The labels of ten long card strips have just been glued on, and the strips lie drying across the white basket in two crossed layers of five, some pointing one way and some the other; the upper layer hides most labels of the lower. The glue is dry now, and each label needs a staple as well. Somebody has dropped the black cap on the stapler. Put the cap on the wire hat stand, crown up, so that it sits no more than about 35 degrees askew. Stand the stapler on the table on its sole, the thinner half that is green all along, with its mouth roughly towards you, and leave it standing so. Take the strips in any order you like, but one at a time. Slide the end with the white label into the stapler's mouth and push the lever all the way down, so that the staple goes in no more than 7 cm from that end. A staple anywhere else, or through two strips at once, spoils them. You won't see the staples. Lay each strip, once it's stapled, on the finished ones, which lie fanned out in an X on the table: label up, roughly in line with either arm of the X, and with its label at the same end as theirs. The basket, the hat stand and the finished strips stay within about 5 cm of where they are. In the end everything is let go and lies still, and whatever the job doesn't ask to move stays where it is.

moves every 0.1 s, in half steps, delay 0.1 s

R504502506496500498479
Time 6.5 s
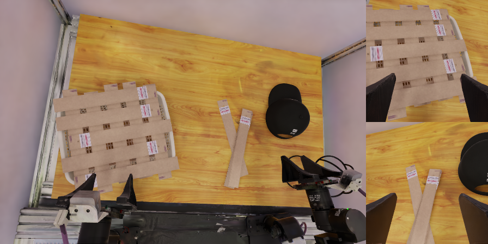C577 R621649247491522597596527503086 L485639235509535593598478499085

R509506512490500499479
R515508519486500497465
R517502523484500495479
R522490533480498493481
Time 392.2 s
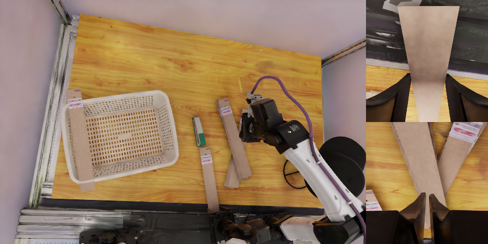C577 R597688267500597522600499504004 L572702191500600493401499486043

R560472498 L548472493502492504490
R550474495500500502500 L534486530504490504490
R546476493500500502500 L520492559504490504490
R542478494 L520494565504492502490
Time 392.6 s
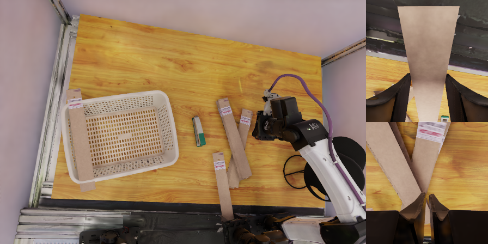C577 R608685268501597522600499500004 L582696187504600493401503486043

R544478495500502502500 L525496587506492494490
R540476496 L522500597508494492490
R538478496502502502500 L524504603507496490490
R526478496 L523506581508498492490
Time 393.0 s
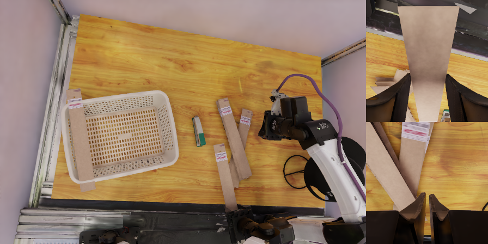C577 R614684268501598521600499497004 L585693197507600493402505481043

R524478497 L527506583507500490490
R522478497 L529504584509500487490
R526480496500500502500 L538502600509498483490
R522480495 L531504582509498485490
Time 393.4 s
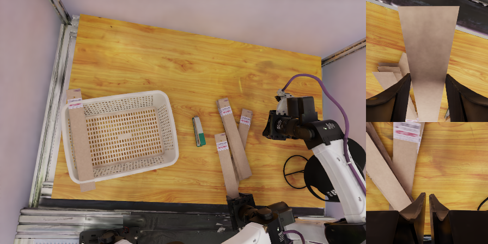C577 R618683268501598522600499496004 L588692208511599495403510479043

R518480497 L533504590509498485490
R512478499 L535502590509498485490
R512478501504500502500 L544500604511498481490
R510478501 L533504582509498485490
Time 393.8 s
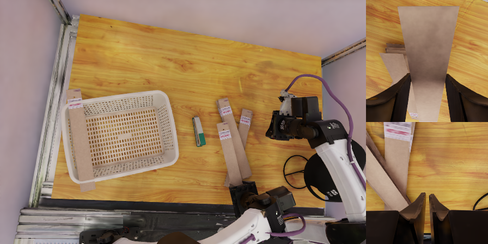C577 R621684267502598520600499495004 L592691219518598497404517478043

R510476503 L527504589509498485490
R510476501 L531502590509498485490
R510476501 L538500596509498483490
R510476501 L531502582509498485490
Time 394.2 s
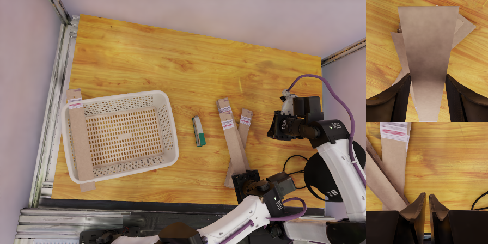C577 R622684267503598520600499494004 L596690230525597499406524476043

R508476502 L518510575507498490490
R506474502 L518512565508498492490
R506476502 L524510561507498490490
R506474502 L519512557508498492490
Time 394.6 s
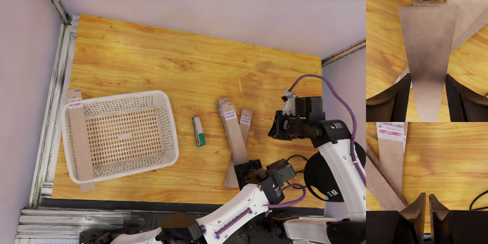C577 R623683267503598520600499494004 L598690237528596500407527476043

R504474504 L511512549508498494490
R504474502 L511516543508498494490
R502474504 L508520536508498496490
R502474504506500502500 L510524533506498494490
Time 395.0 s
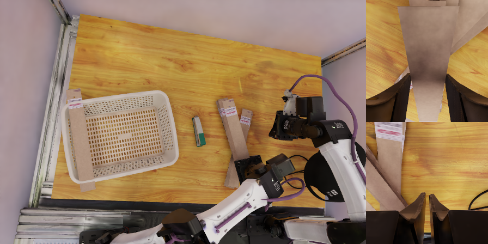C577 R624683267503598520600499494004 L598691240530595501408529475043

R502474504506500502500 L508532534506498496490
R504476506506502502500 L506538532506498498490
R502480506 L502540530
R500488506 L500538528
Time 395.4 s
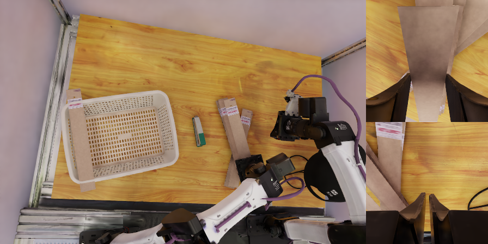C577 R625681267502598522600499494004 L600691241532595502408531476043

R498496504 L500534528
R498498504 L500530528504498500515
R498498506 L498530528504498500515
R498498504 L500528528504498500514
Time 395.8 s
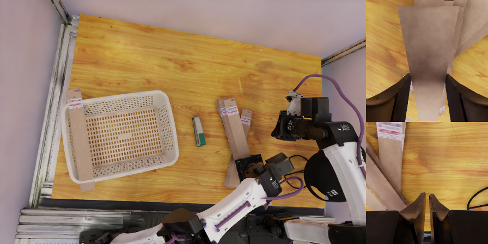C577 R625680267502597522600499494004 L600692241532595502408532476055

L497526524
L499518516
L498508508
L502496502
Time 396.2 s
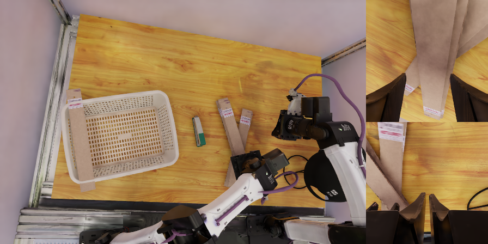C577 R625680268502597523600499494004 L600696244532595503408532475057

L502494500
L500494500
L498494500
L498496498
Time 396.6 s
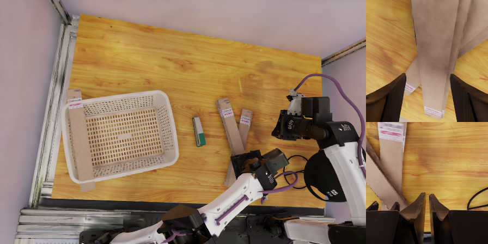C577 R625680268502597523600499494004 L600696245532595503408532476057

L498496498
L500496498
L498496498
L498496500
L498496500
L498496498
L500496498
L500496498
hold
L500496500
L500496500
L500496500
L500496500
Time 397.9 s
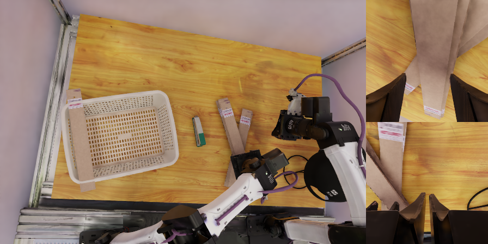C577 R625680268502597523600499494004 L599696245532595504408532476057

L500496500
L502496500
L502496500
L502496500
L502496502
L502496500
L502496500
L502496500
L494472502500496500500
L488448503500492500500
L464438504496476500500
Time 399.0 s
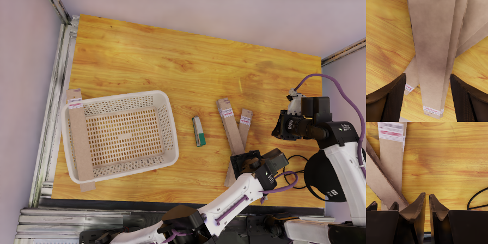C577 R625680268502597523600499494004 L599696244531595503408531476057

L444438505494462498500
L420446503490450501500
L406450508490442501500
L407454514490438499500
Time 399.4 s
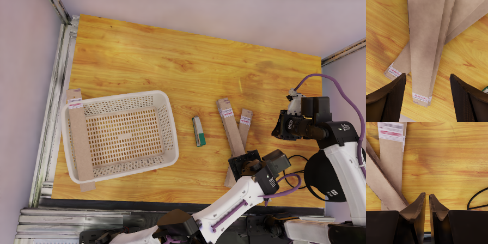C577 R625680268502597523600499494004 L591687244529595505413529460057

L409462513490436499500
L413470511490436497500
L415470511490436497500
L415470511490436495500
